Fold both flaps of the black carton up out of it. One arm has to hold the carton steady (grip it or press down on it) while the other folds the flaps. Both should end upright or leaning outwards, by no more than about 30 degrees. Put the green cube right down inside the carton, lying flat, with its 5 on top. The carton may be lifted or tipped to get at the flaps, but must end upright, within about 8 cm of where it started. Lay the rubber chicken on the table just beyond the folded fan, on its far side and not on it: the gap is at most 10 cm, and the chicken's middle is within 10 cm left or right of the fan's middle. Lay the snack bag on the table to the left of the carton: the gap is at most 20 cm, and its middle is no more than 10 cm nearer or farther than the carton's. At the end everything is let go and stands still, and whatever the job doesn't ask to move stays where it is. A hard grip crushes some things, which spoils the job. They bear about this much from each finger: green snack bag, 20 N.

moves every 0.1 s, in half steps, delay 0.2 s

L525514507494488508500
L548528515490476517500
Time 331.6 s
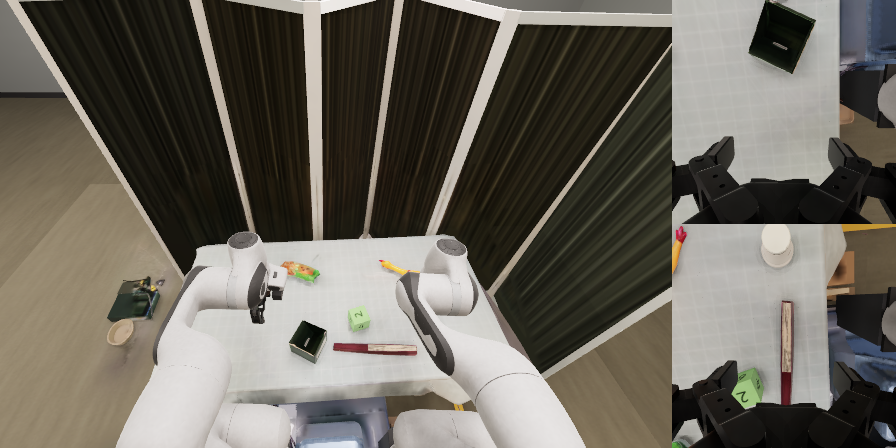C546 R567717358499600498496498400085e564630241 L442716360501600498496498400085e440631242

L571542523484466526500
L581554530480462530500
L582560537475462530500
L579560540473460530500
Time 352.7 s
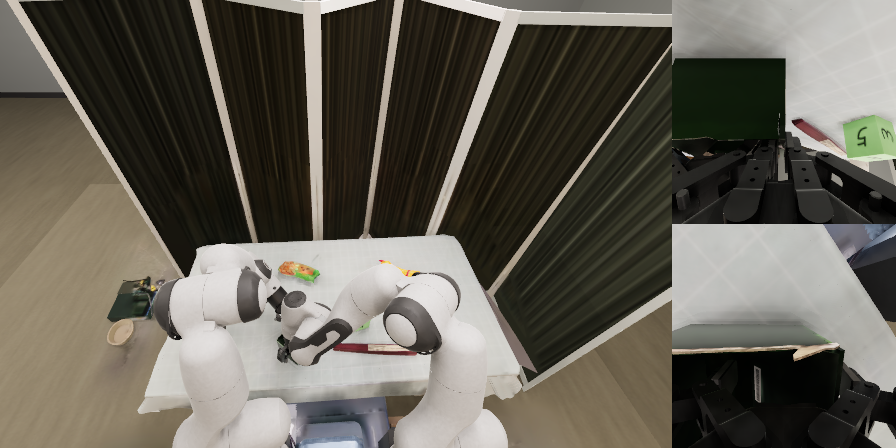C546 R461783351491599488440485422085e546643326 L467769373564561454559500581006e433638325

R496498500
R497494503
R498494504
R499494502
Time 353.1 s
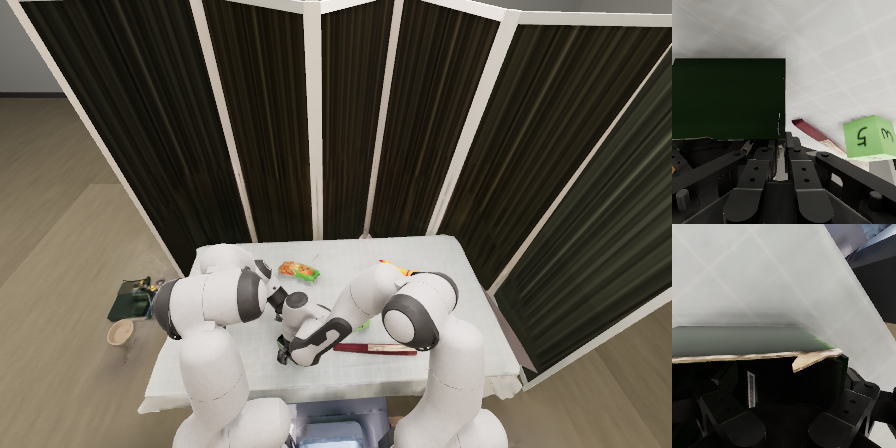C546 R460785350489598486441483421085e546645328 L467769373564561454559500581006e433638325

R501496498
R502496496
R502498496
R502498496
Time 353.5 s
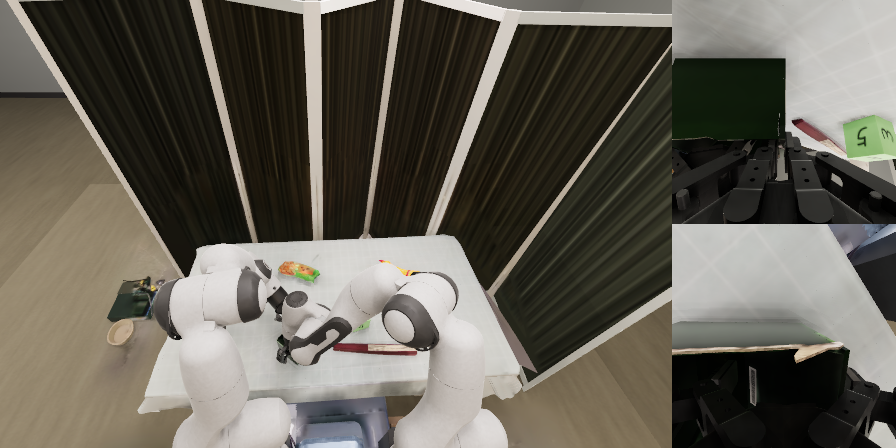C546 R460785350489598486441483421085e546645328 L467769373564561454559500581006e433638325

R503498497
R503498497
R503498497
R505498498
R504498500
R504498500
R504498500
R504498500
hold
R498496495493500506500
R492494488486500511500
R490494484480500515500
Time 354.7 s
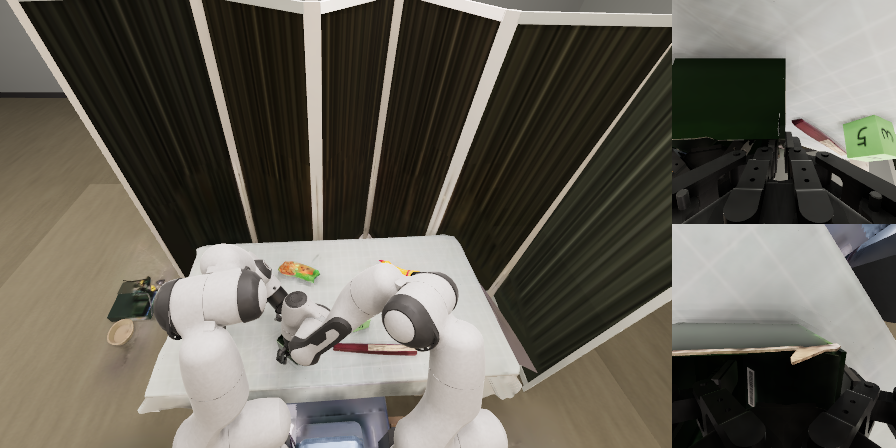C546 R460785350489598486441482421085e546645328 L467769373564561454559500581006e433638325

R489498482477500518500
R486504478474500519500
R482508477472500523500
R477510472470500522500
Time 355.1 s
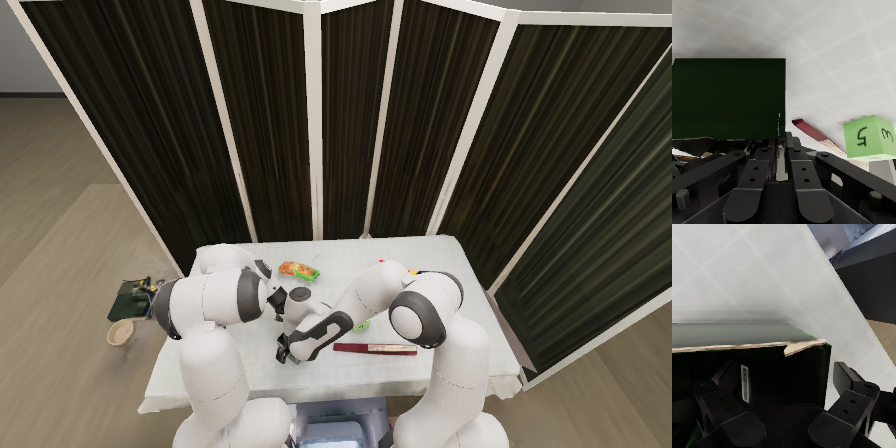C546 R459781348483596478442472424085e551645330 L467769373564561454559500581006e433638325

R476508471470500524500
R475508473477500518500
R473508477483500514500
R473506477487498509500 L501502503
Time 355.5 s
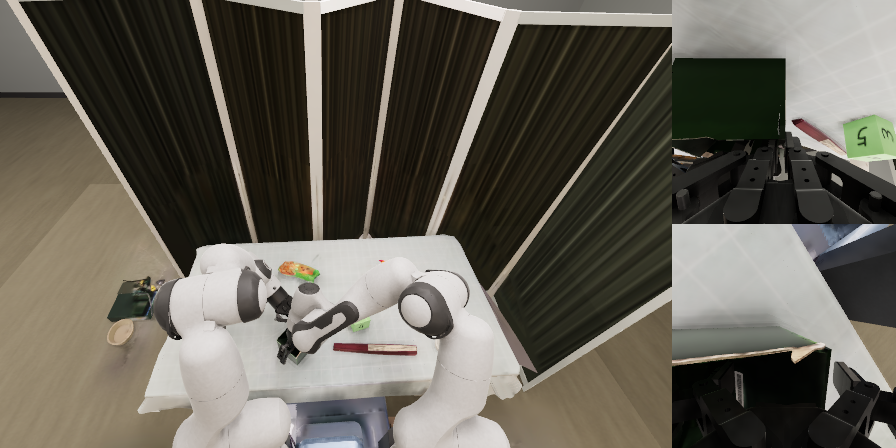C546 R459781347476592468444460427085e557649335 L467769372564561454559500581006e433638325

R474506480490498507500 L501502503
R475498482493498506500 L500502504
R476492485493498506500 L500502504
R477486487493498506500 L500502504
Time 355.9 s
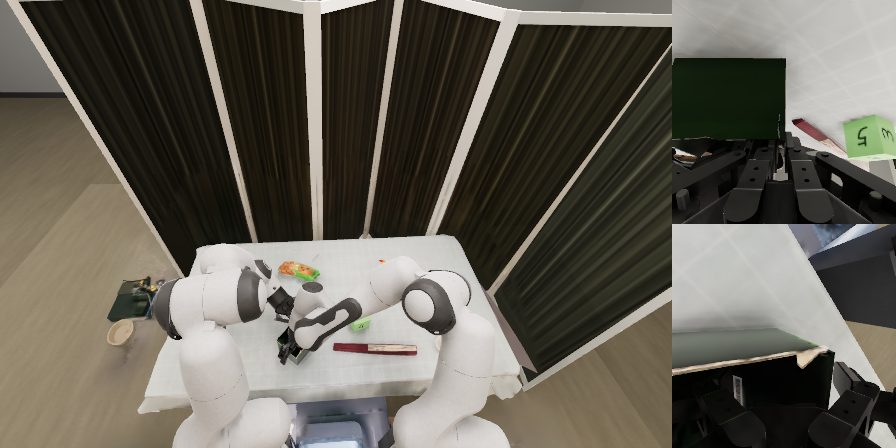C546 R459782346474591466445458428085e559651337 L467769372564561454559500581006e433638325

R480480491495498506500 L500502504
R481476498498500505500 L501502507
R483474503 L500502509
R484472506504500502500 L500504511
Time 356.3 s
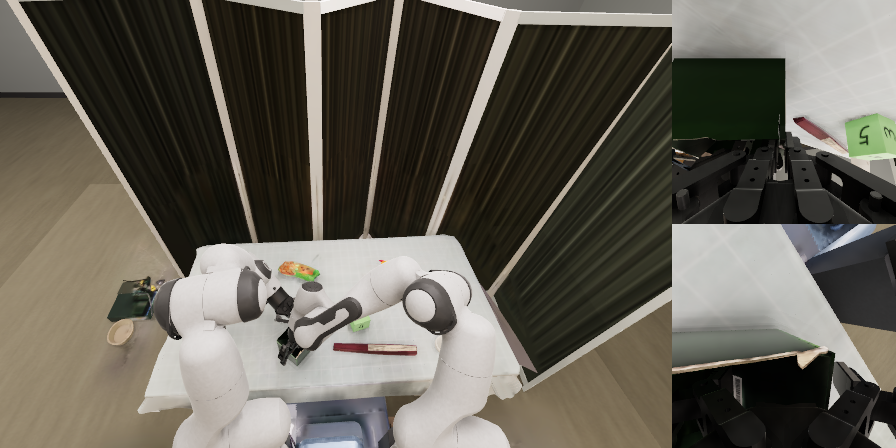C546 R459781346475590465445457429085e559651337 L467768372565560453559500581007e433638325

R486470511509500500500 L500504511
R489470515516500494500 L498506510505502504494
R492470518520500489500 L498506510505502504494
R494470519526500486500 L498506510505502502494
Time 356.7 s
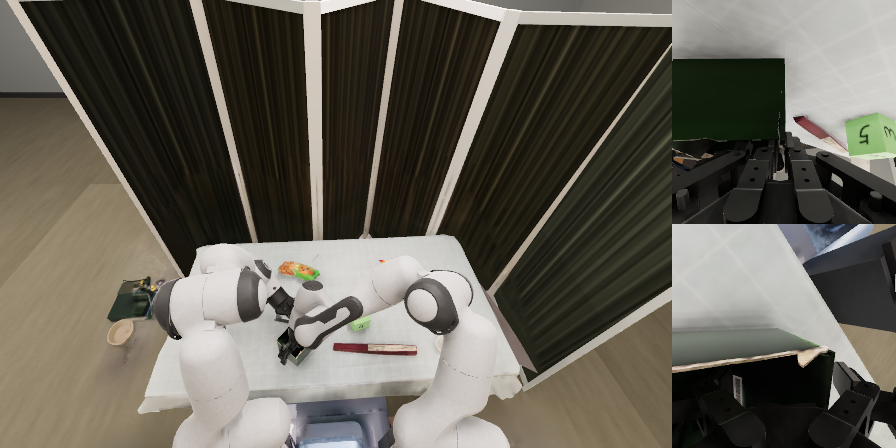C546 R460780346475590464445456429085e560650336 L468768372565560453559501581007e433638325

R494472519530500483500 L499506508505502502493
R494476519532500482500 L499506508505502502493
R492478518535500481500 L499506508505502502493
R493478516535500481500 L501506507505502502493
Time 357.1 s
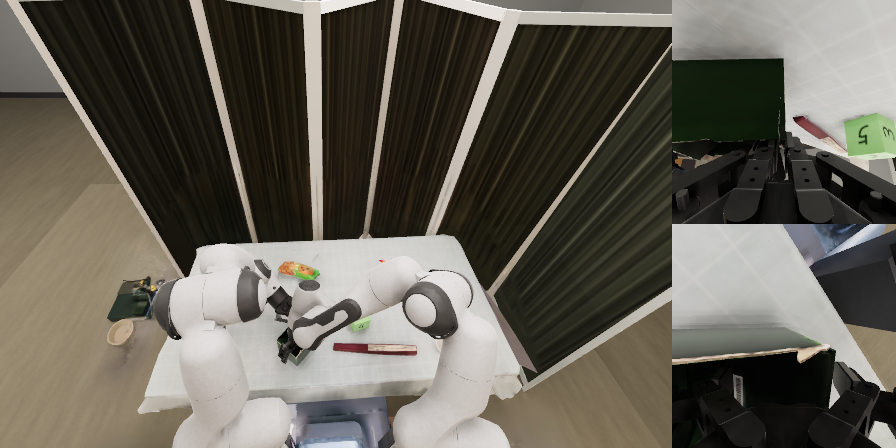C546 R461779347480593469444463426085e557647333 L467768372565560453558501581007e433638325

R493480515534502483500 L501506507505504502493
R493476515533502484500 L503506508505504502493
R493472515531500485500 L503506508505504502493
R493456515525500489500 L503506508505504502493
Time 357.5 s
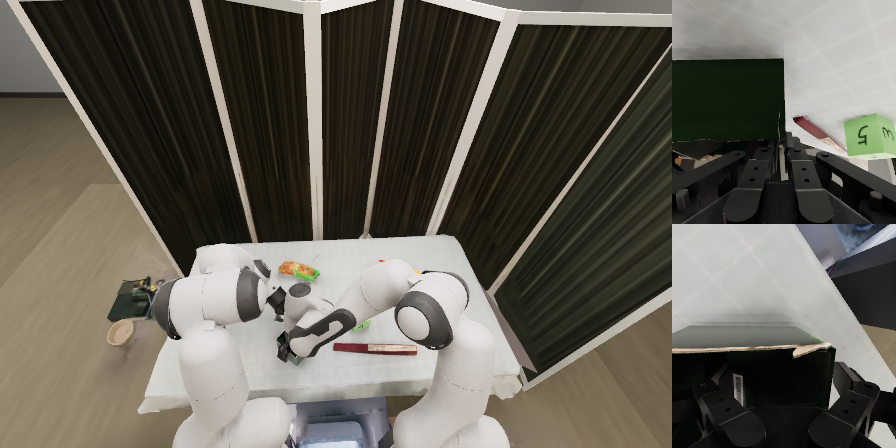C546 R462778349490598482441479422085e551642326 L467768372565560453558501581007e432638325

R492440512520500496500e485456432 L503504508505504502493
R485424504507502503500e502456433 L502504510505504502493
R479412493498502510500 L502504510505504502493
R471408478492498514500 L504504511505502502493
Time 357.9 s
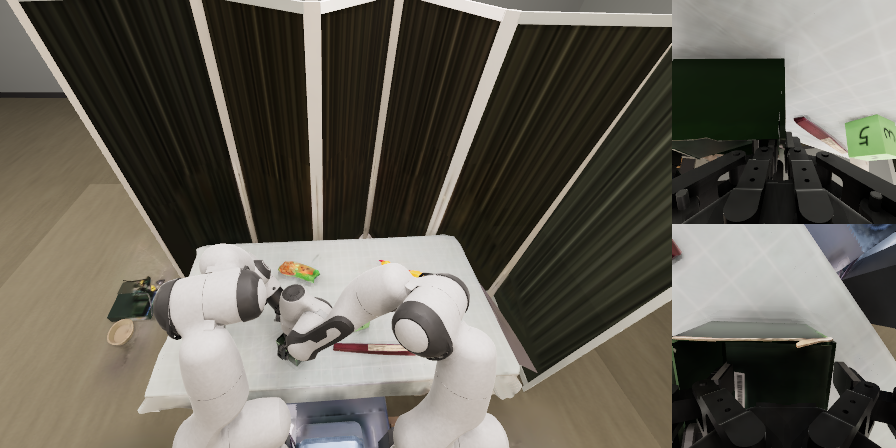C546 R463773351494599487439486422085e550638320 L467768372565560453558501581007e432638325

R466410465488498517500 L503504512507502503494
R458422452485498518500 L505502513507502503494
R456434443483498519500 L507502514507502503494
R468458455487498514500 L505502513507502503494
